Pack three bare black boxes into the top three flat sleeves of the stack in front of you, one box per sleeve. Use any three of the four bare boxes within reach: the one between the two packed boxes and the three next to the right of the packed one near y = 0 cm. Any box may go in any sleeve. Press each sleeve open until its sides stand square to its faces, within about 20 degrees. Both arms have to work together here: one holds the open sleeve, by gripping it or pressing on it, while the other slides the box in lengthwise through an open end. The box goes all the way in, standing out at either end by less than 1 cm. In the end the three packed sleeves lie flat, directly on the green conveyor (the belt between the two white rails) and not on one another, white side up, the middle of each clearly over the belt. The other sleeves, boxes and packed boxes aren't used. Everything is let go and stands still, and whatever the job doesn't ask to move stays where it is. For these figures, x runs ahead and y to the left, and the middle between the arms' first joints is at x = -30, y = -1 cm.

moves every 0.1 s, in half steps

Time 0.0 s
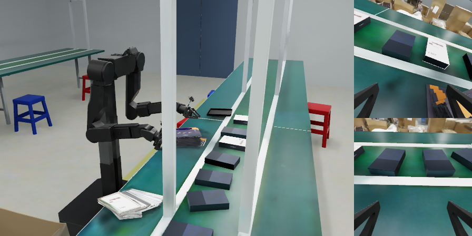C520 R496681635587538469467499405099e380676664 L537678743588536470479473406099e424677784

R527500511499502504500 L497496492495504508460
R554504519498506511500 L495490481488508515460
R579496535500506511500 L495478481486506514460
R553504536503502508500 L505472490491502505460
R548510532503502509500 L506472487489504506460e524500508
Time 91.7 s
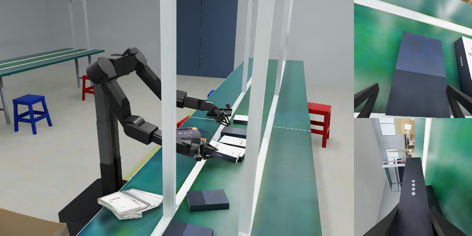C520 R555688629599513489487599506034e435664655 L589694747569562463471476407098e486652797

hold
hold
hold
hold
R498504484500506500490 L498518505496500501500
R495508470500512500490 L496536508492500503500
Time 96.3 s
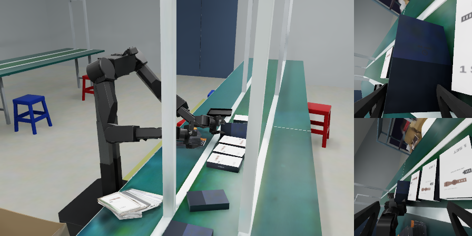C520 R535666637591521535498588453099e414661630 L578689723584536540491582444070e494648762

R473524508478476493493 L474530475530500500500
R475522507476476494493 L476528475517500505500
R478522510476476494494 L475522473496500512500
R482516509478476491500 L478516474479498518500
R484512508478476491500 L490492484465500510500
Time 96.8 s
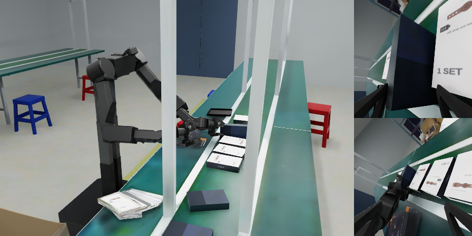C520 R530663641584516552524576439091e413657624 L575688714583540539488581443070e494647756

R483514506478476491500 L503474497461504499500
R482516509478476491500 L510478516461506493510
R484518508478478491500 L514478522461504491510
R483516511478476491500 L515486524460502489526
R483514511478476491500 L513494523460504489522
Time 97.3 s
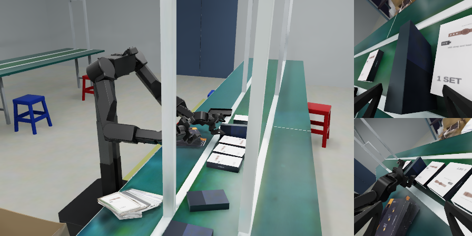C520 R526659647572514568550557435091e416652620 L577686716586546519487557419093e490652765

R486514507478478491500 L509502524461504491512
R486514507478478491500 L509502524461502491500
R485514512478476491500 L509500518462502488500
R485514512477476489500 L507500512462502488500
R486514509478480491500 L504504511465502491500
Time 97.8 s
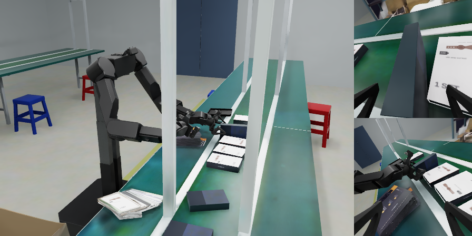C520 R523655652557518580572534440091e422647617 L579689719590543500488527404098e484659771

R489516504483484495500 L504504511470502494500
R489516504486486497500 L503500509476502494500
R495522498491494503500 L505492507487500494500
R494520500492494501500 L505494507486500497500
R489518504489490498500 L506494504481502494500
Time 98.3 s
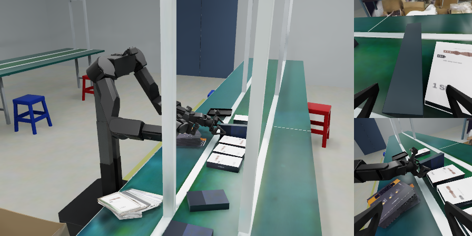C520 R521654654550522584581523446091e425644616 L579691719592538491487510401098e480662773

R491514505489488498500 L503500508479500495500
R494512506489488498500 L501504508482500496500
R497518503494494502500 L503498508490500495500
R498522501 L503494503
R496526501498500507500 L503494501
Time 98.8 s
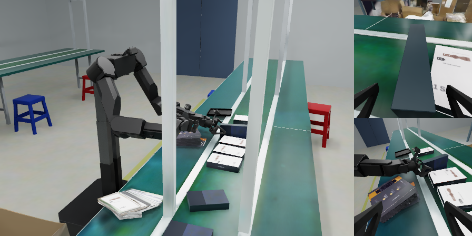C520 R520653654546525586585516450091e427642615 L579692720593535488486501401099e478663774

R496524501498500507500 L503494501
R496522501 L503494501
R496520501 L503494501
R498516501 L503494501
R498510501 L502494499
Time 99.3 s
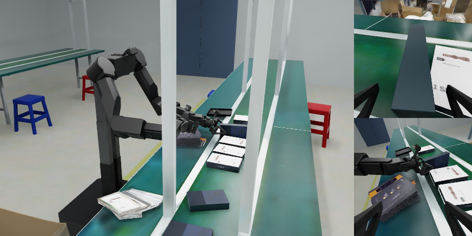C520 R520655655545526586585517450091e427642615 L579692720593535487486501401099e478663774

R498508501 L502494499
R500506500
hold
hold
hold
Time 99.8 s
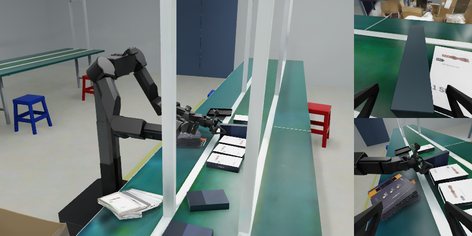C520 R520656654545526585585518450091e428642615 L579691720593535487486500401099e478663774

hold
R493494509491490493500 L510500498500502500461
R487488517484478485500 L519500495500504500461
R493474522482474479500 L526500497501504502475
R502468523482474479500 L532500499503504501500
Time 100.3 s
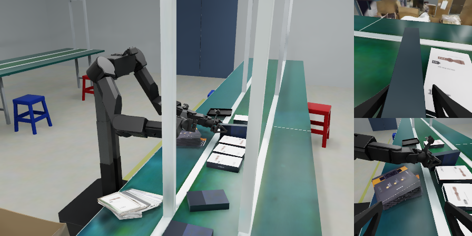C520 R516656657533535588593504463091e430640615 L582690717592534483482499402057e479662774

R505474519493486488500 L523502504503500501460
R510482505502498495500 L510508511503498501460
R504492499 L502512510503500501460
R504492499 L500510506503500501470
R504488501 L500510506503498501471
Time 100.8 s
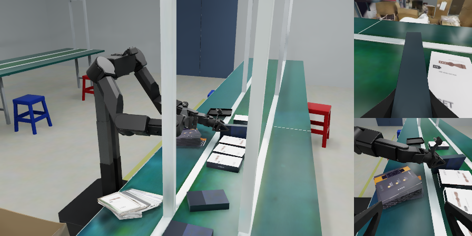C520 R516655659531536588594501467091e433639616 L584690717593534483482499402030e481660773

R504490501 L500508506503498501471
R504490501 L499510504
R503492503 L499508504
R503496503 L499510504
L499508503
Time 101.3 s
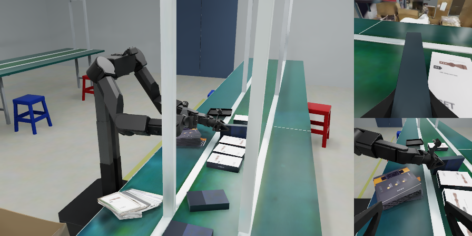C520 R516654659531535588594500466091e433639616 L584690718593533483482499402030e482660773

L491476503501506502490
L482444502501510502490
Re495488487 L477428506501512496490
Re495486485 L467418491497526491490
R494508494492500503500 L462408478494540489490
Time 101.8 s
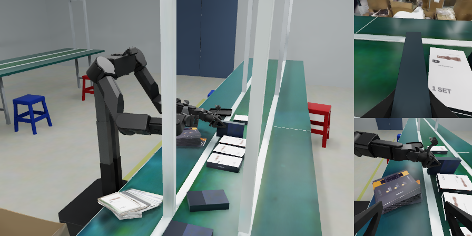C520 R518652660531532589594500467091e434638616 L580686721589540477474501403030e479661782

R491508488 L462406484494542489490
R492504495 L462414490497540491490
R497504503 L459424487497540491490
R499506503 L456428484497542491490
R498504501e497484486 L452440485498542494490
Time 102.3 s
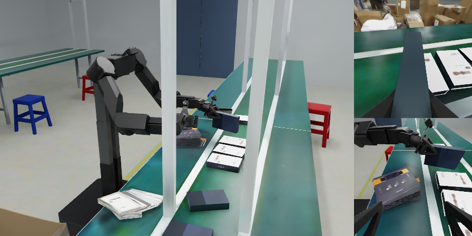C520 R517653659532534588594500466091e433637614 L572670720576537446442499418030e480656800

Re498480484 L455442487498540494490
R496504495 L455444480497540492490
R505490496 L451450477498542494490
R507492502 L456450471498542494490
R503496503 L461446469497540491490
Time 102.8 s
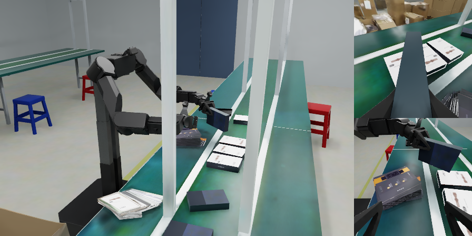C520 R516654659531535588594501466091e432635612 L560664718552538423417498444030e482649811

R503498503e502480487 L460454466497538492490
Re501476485 L458468466499538496490
R494504496 L457476464499540496490
R496504495 L459478464499538496490
L461476463497538497490
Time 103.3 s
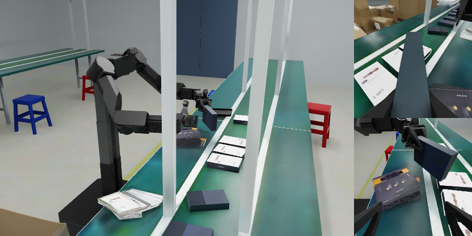C520 R517653659532535588594500466091e432632610 L547658709519535408402499480030e489642811

L459478462497538497490
Re501478485 L460480459497538499490
R499504498e501474485 L456480454497540499490
R499502496 L456478450497536499490
R503496501 L463478456496530499490
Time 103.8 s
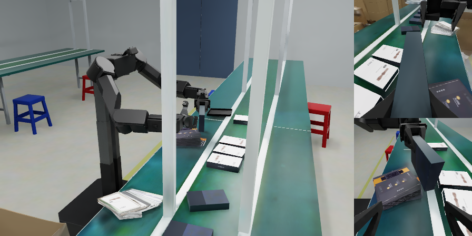C520 R517653658532535588594501466091e432629609 L537656702489536407401499511030e497637805

R503496503 L469482467496526499490
R502498506 L480486475496516499490
Re504478488 L483484476496514499490
Re503474486 L477482477497516497490
R494504494 L480482473497516497490
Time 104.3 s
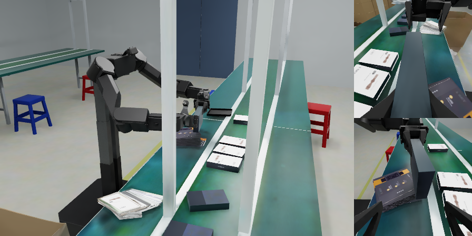C520 R517653659532534588594500466091e433627608 L533656699477536409403499524030e500635800

R499502492 L478480474495516498490
L480484475497514499490
L479486476497514499490
Re503478490 L481484477497514497490
Re503478490 L484484480497508497490
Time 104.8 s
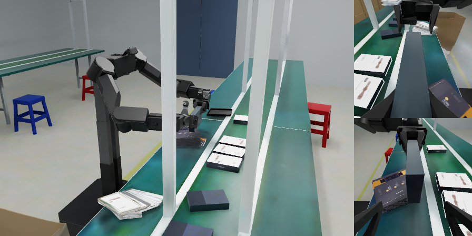C520 R517653659532534588594501465091e433626607 L531655697470535411405499532030e502633796

R495502498 L490486484497504497490
R501496502 L487486488497506497490
R499496504 L488488490497506499490
R501498504 L489486487497506499490
L489486487497506497490
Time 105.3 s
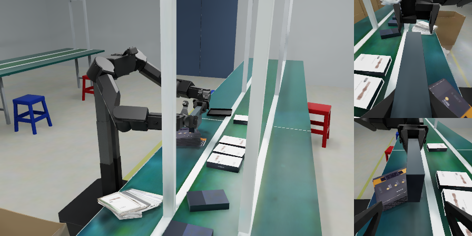C520 R517653659532534588594501466091e432624606 L530655696469536412406499533030e503633796

L491484488
L495490493
L497496499
L497496499
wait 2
R511506526502500499469
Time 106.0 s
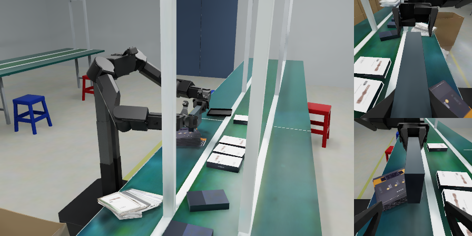C520 R517653659533535588594500465084e433624606 L530654695468535412406500534030e503633795

R522510554502500499469
R521514575502496499483
R518510591504492499500
R515508582503494501500
R513508572
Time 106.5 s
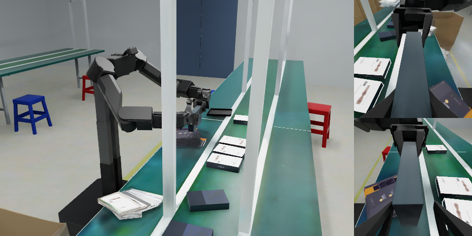C520 R523654671534535587593499464058e438627611 L530654695468535412406500534030e503633795

R515506571
R507504555504496501460 Le504490505
R498502535504494501460 Le504490505
R497504514503498501460 L502504506
R502506510503500501471 L500504506
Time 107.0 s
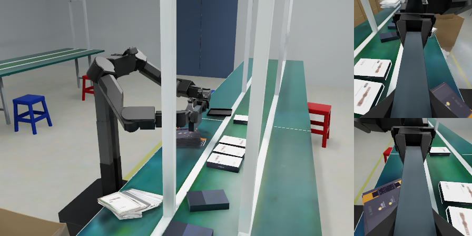C520 R524654678532534588594499466030e441628613 L530653694468534411406500534030e504632795

R501504508503500501471 L500506506
R501504508503500501471 L500504506
R501502508 L499504504
R500502506 L501504502
R499500504 L500502500501498502531
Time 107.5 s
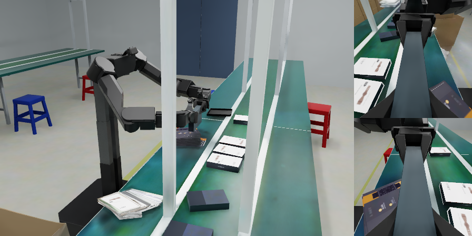C520 R524655679532534589594500466030e441629614 L530654695468534412406500534031e504632795

R499500504 L499502498501498502531
R501500504 L499502498500500500527
R501496504 L503504501500498500507
R503496501 L504502501
R501496497
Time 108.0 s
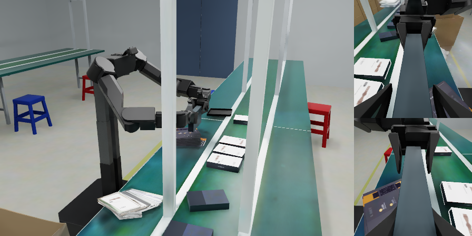C520 R524655680531534589594500467030e441630614 L530654695468535412406500534059e504631796

hold
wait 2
L510496528
L520492556
L527494558
R487502471497504499490 L529492556
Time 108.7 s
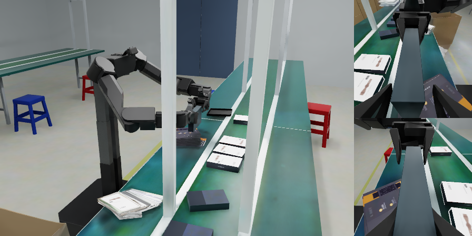C520 R524655680532534589594500466030e439630614 L531653704467535412406500535059e503629801

R474504446497508499490 L527488556
R465506427495512498490 L533486561e505464532
R457514439490524495490 L527496545502486512460e502462542
R449512470488532491490 L508516527511478524460
R430512500490528491490 L480540516515482529460
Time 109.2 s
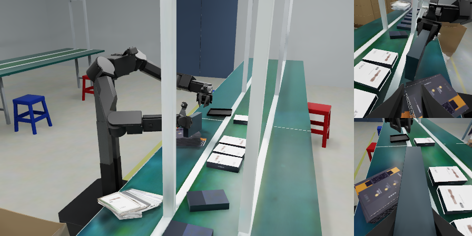C520 R519659667549538578586496449030e425632607 L538649713475530408403491524024e503623809

R431510510490528489490 L462542514511486530476
R438502512489528487490 L468538512509484531495
R441498513490528489490 L470532511506482530500
R441502513490530489490 L472532510508482529500
R441502513490530489490 L467532510507484531500
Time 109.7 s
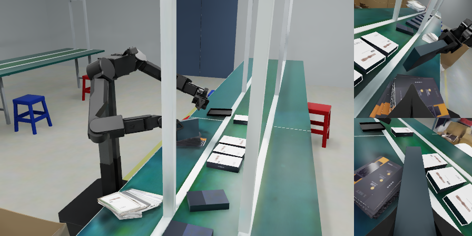C520 R505666667575542551562481424030e400643608 L534656716485529406408460502000e497624818

R439504514490530491490 L469532509506484530500
R443504512490530491490 L471530508506482530500
R446504515490530491490 L473530508506482530500
R447504517492530490490 L472530506506484530500
R450502527496530489490 L474530503505482532500
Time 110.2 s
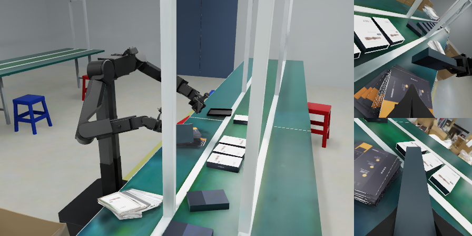C520 R493670665590540518533466412030e384651616 L532662718497531405425437482000e493625824

R449506525495532491490 L474530505505482530500
R451510522495532491490 L472530506506482530500
R449514525495530491490 L476530504507482531500
R449520523495530493490 L475526503505482530500e481516511
R449522525496530495490 L480528503504480528500e480518509
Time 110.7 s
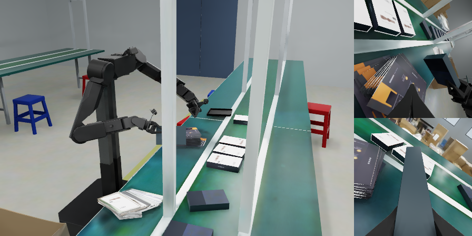C520 R481673665594531483499455411030e372662632 L529671720506538408451420465000e489627827

R470518522500516500490 L482524502502480529500
R488514519 L487518500502480529500
R498502507 L492514501501478527500
L488520502504480528500
L489510500502490516500
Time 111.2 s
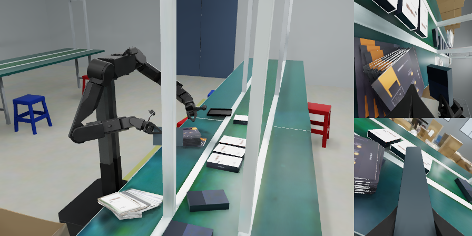C520 R478675668593532480496455411030e368665638 L527677721512544411482413454000e486630828

L493504498500490511500e479526501
L496508501502486516500e473534501
L487512494499486520500
L486506486498490518500
L492502490499488515500
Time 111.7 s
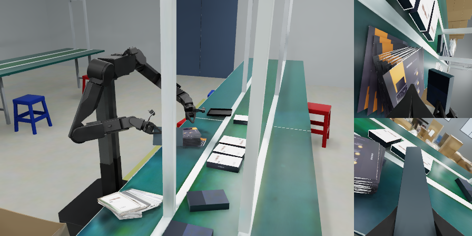C520 R478675668593532480496456411030e368665638 L526681723516549414501413450000e482634829

L495506493499488515500e471542489
L490506491498492513500e464552488
L490502484494494506500
L494494489
L502492495
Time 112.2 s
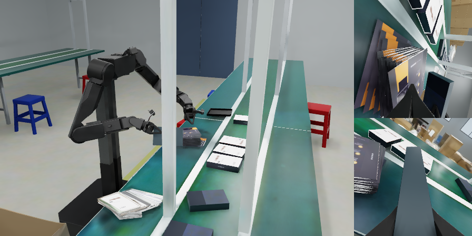C520 R478675668593532480496456411030e368665638 L525682723517551416511414450000e478640827

L501494497
L501494496
L499496496
hold
hold
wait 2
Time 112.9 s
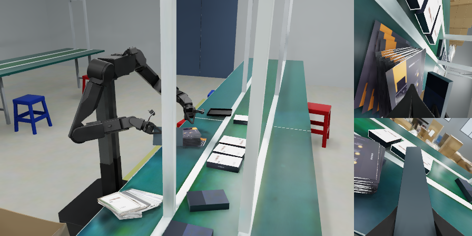C520 R478675668593532480496455411030e368664638 L525682722518550415510414451000e478641827

hold
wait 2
L501526502
L501550502
L500558506e477536483
L502552512505498507500e476534485
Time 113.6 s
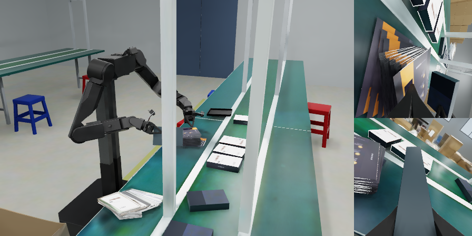C520 R478675668593532480496455411030e368664638 L524687721517549415508413451000e475644825

L505524507499496504500
L509508507
L507504521
L505502532
L503506544
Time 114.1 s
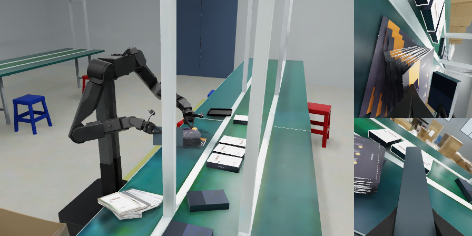C520 R478675668593532480496455411030e368664638 L524689723517548414508413452000e472646826

L499508549e473498525
L499506545e470502522
L497504539
L495490527
L501476525
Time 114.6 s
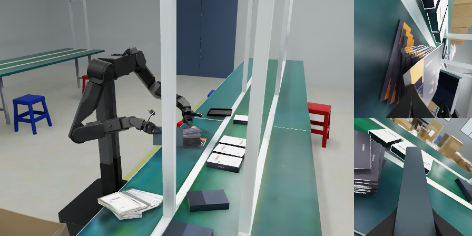C520 R478675668593532480496455411030e368664638 L523689731517550415510413451000e467646831

L503464526493496498500
L502466529485490495500e454510519
L497482537486488497530e440518517
L495490527485488499530
L495488515487492498522
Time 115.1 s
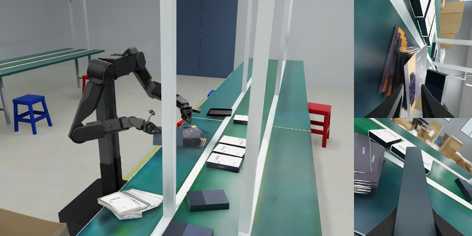C520 R478675668593532480496455411030e368664638 L522684738524540412510409461025e458647835

L502488510493496498500
L500496511496496499500e475516496
L500494513494496500500e468520494
L498496511491494499500
L498498513491494499500
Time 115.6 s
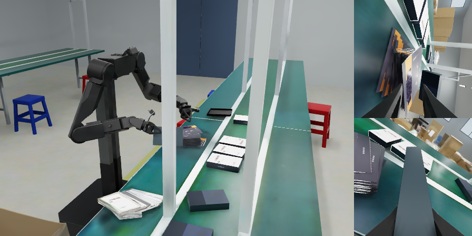C520 R478675668593532480496455411030e368664638 L522682740529534411510406467028e452650835

L500496517493494498500
L500500513
L500504506e487512492
L503500503e490512491
L504500501
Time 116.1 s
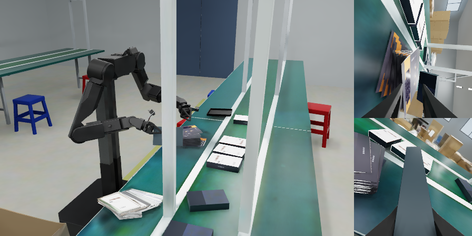C520 R478675668593532480496455411030e368664638 L522681742532531410509405471028e448652834

hold
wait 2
L507524491486500497500
L513542478474500492500
L515568482474496499500
L515560488476496498500
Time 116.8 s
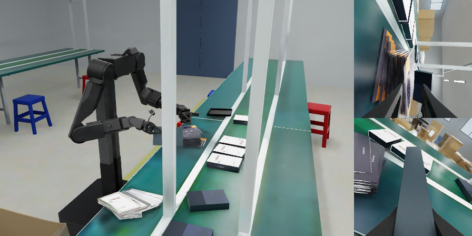C520 R478675668593532480496455411030e368664638 L522685739532514406503401487028e446658827

L520536484487496498500e497538446
L520522474494496502500e502530453
L521500469496498499500
L523494475
L516496479
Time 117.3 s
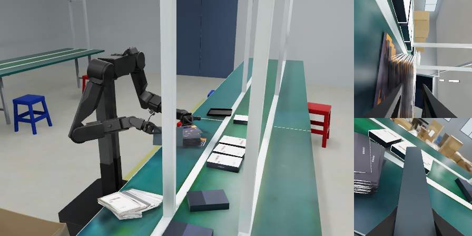C520 R478675668593532480496455411030e368664638 L526689734533507406502400493028e446664819

L508500480
L503504486
L503502490
L504502492500500500471
L504502492500500500471
